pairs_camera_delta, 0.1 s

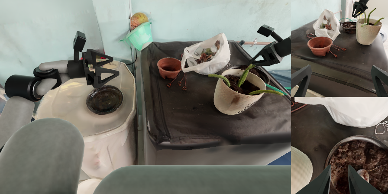R 446 -144 602, -45 28 85, 71 -47 53, 25. L -112 -105 490, 92 -16 35, 36 66 -65, 89. Base. Camera 472, -1 -70 -72

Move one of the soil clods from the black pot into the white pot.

R: position x=-3 y=+7 z=+15 rotation rx=-1.6 ry=+3.1 rz=-1.2 grip=+1 | L: rotation rx=+0.1 ry=+0.0 rz=+0.0 grip=-1
